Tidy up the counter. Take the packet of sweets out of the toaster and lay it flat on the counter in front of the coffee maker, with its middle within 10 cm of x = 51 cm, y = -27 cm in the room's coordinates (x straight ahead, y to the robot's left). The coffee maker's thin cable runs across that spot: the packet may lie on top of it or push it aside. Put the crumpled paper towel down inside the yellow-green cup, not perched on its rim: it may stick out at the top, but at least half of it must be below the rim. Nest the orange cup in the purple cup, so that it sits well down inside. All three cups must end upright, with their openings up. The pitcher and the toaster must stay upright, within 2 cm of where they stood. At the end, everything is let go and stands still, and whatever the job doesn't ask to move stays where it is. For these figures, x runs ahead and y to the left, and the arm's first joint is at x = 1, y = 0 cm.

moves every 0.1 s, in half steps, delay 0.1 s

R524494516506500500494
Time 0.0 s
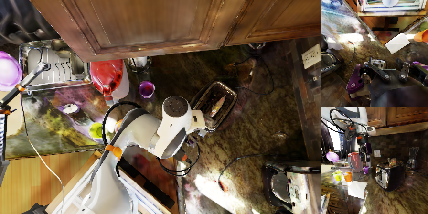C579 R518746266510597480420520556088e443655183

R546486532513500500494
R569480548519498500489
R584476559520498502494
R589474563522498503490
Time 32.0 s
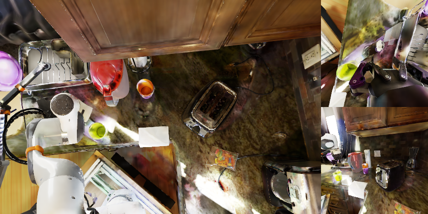C579 R397771304474595515467476591071e448654194

R458542501497506510500
R465532499498506508500
R470530501498504506500
R474526502498504506500
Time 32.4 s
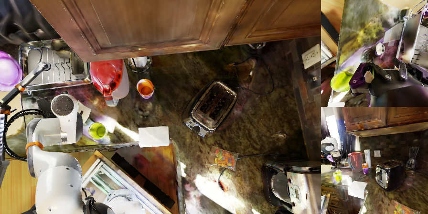C579 R393777304471595515470476592071e447655200

R474524502498504506500
R477522501498502506500
R477518501
R479518501
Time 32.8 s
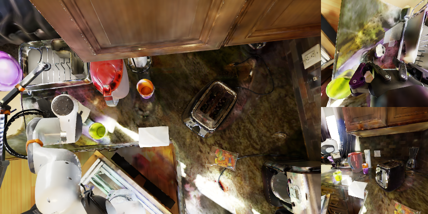C579 R391781305471594515472476593071e446655204

R479516499
R479516499499502504500
R482512498
R486506498
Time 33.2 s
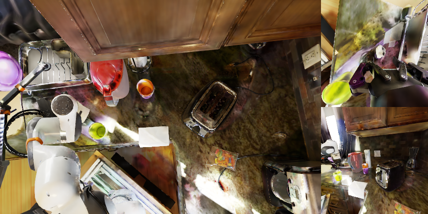C579 R390783305471594515472477593071e445656206

R488502498
R489498496
R489498496
R489498494
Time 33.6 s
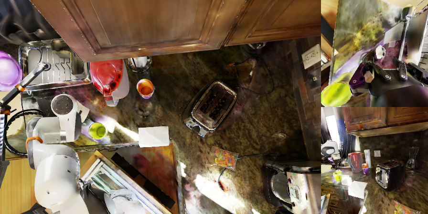C579 R389784305470594515472477593071e445656207

R493498496
hold
hold
R504500499
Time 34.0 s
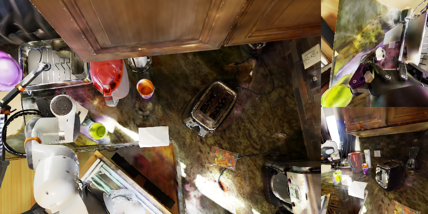C579 R387784305469594515473477593071e444656207

R504500499
R504500499
hold
hold
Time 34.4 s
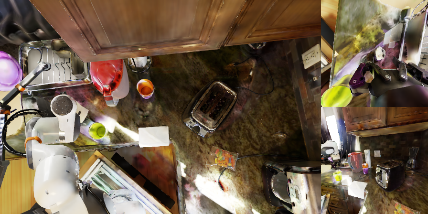C579 R388784305469594515474477594071e445656207

hold
hold
R501518503
R502534507
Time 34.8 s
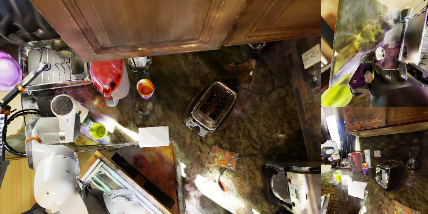C579 R388784305469594515473476593071e444656208

R492558510
R483578513
R479578512500500500491
R477570513499500502491
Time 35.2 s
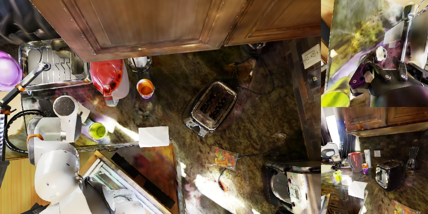C579 R388790306469594515473476593070e443658212

R479548514499500502460
R482528515499500502460
R485514514499500502460
R486508512500500500460
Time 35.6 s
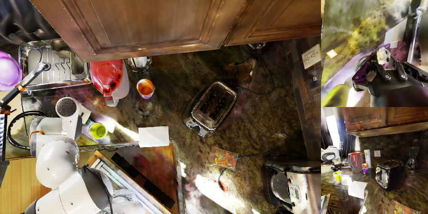C579 R386798306469594515473476593044e441660219

R488504511500500500460
R489502507500498500466
R495468503501498496466
R501436498502498492466
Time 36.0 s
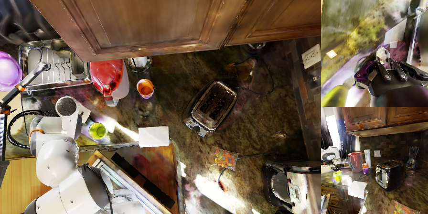C579 R386798307469594515473476593033e441660219

R518406485504496482490
R536386468502496473490
R557382449503498465490
R572388435505498458490
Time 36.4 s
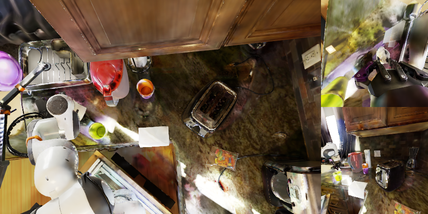C579 R386787308476595517467475591033e443658212

R582404430507498454490
R588418430509498453490
R588430432510498451490
R588438436512500451490
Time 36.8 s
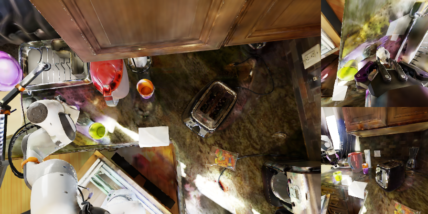C579 R395774300495598520458480588033e447654195

R589446439512500451490
R590450443512498449490
R592460444514498450490
R592468444515498448490
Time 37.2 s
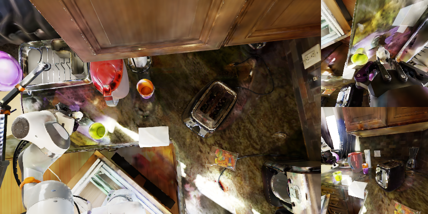C579 R405767292516595525450486586033e448654181

R589480447516498451490
R581486451515498454490
R572490460515500461490
R554488476511502472490e489514450
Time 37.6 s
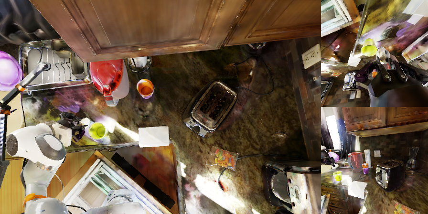C579 R414766284536588531444494583033e447656172

R548488482512502477490e488512458
R542486486511502478490
R542486486509502480490
R538486487509502480490
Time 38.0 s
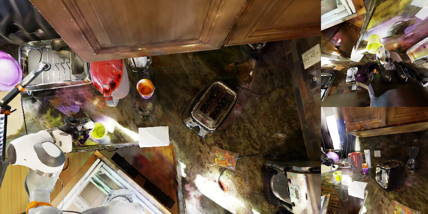C579 R419766281544583533443497582033e445657167

R535486488510502482490
R533486490510502482490
R532486492509502484490
R530486493509502484490
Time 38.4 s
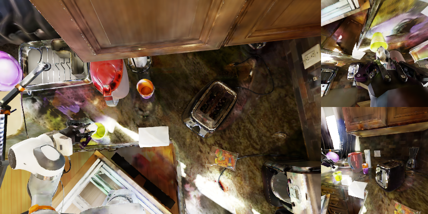C579 R422767279549580535441500581033e445658165

R524484497510504489490
R519484500509504490490
R516482503509504492490
R515482505508504494490
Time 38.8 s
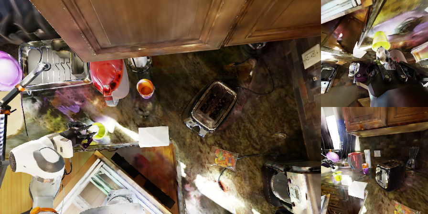C579 R423767277551578536441501581033e445659163

R515482505506504494490
R515482505506504494490
R511486504506502496490
R506490502
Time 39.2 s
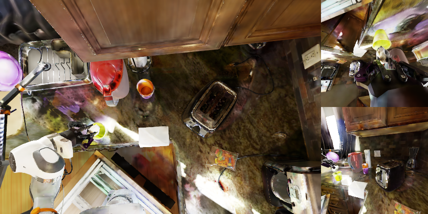C579 R425766278553576537442501581032e445659163

R502494501
hold
hold
hold
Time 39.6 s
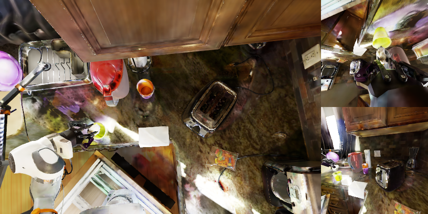C579 R426765278554575538442500582032e445659162

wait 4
R499522497
R499542496
R499556497
R494564500
R492560506
R491554508
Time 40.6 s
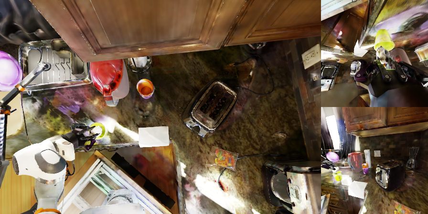C579 R427770276556574538443501582032e444658164

R491538510498500506490
R491534510498500506490
R488530511498500506490
R488530511
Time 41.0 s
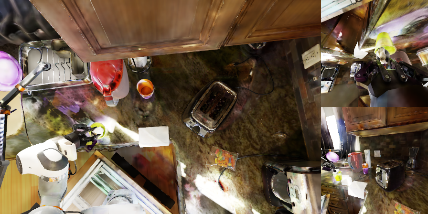C579 R427775276556574538443501582032e442657168

R488532511
R488532511498498506490
R489530509498498506490
R489524509498498506514
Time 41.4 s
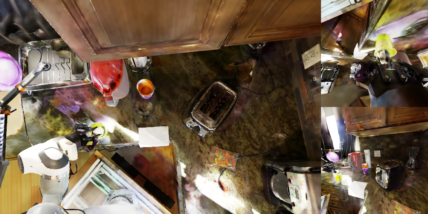C579 R427778276556574538443502582032e441657171

R489520509500500506508
R491516510500500506508
R491514510500498506500
R491512510498498506500
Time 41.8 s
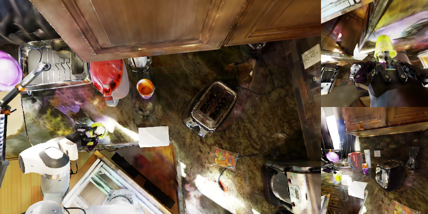C579 R427779276556574538443501582040e441657172

R491512508
R494510506
R494508504
R497504503
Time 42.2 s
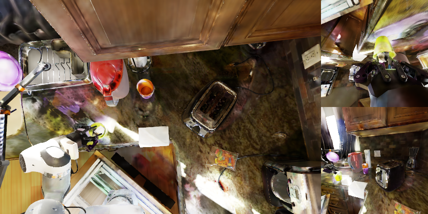C579 R426780277554575538443500582040e440656173

R497500503
R497498501
R497496501
R497496501
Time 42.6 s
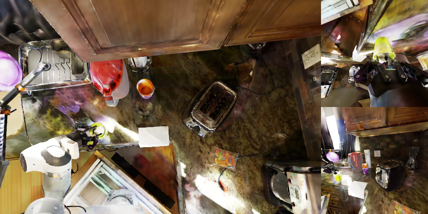C579 R426781277554576537442500582040e440656174

R497496501
hold
hold
hold
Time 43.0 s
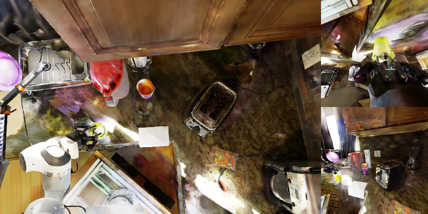C579 R425780277553576538442500582040e440656174

hold
R496474494
R489448490
R486414485501500498517
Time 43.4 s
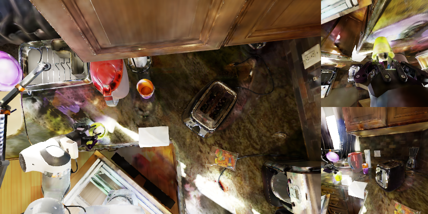C579 R424779278553576537442500582040e441657172

R487386483501502498517
R495358484503502499540
R501342484502500501535
R505382485499500502528
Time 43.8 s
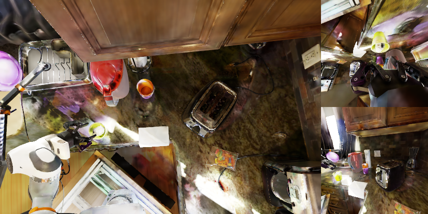C579 R422762277554575538442500582069e444659163

R507428484499500502518
R510472482497502501509
R510496482
R509502484495502503500
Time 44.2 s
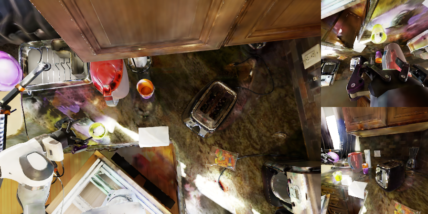C579 R422753277554574540442499581088e448661156

R507502484495502503500
R506502487
R506500489
R504498493
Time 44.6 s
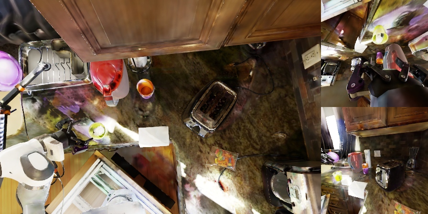C579 R422754276554575538442500582088e448661156

R503498497
hold
hold
hold
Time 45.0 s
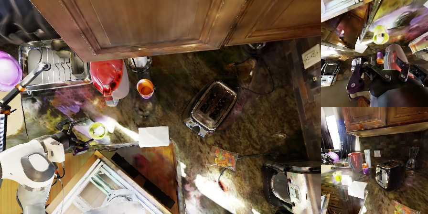C579 R423753275554575538442500582088e449662155

hold
hold
hold
hold
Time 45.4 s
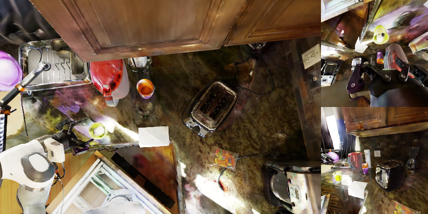C579 R423753275554575538442500582088e449662155

hold
hold
hold
hold
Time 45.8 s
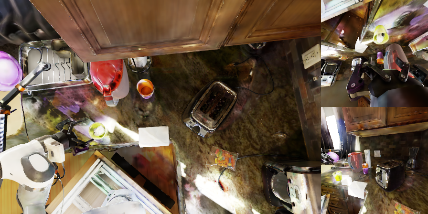C579 R423753275554575538442500582088e449662155

hold
hold
hold
hold
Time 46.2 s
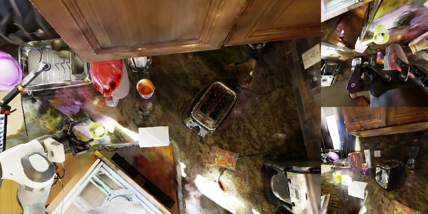C579 R423753275554575538442500582088e449662155

hold
hold
hold
hold
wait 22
done
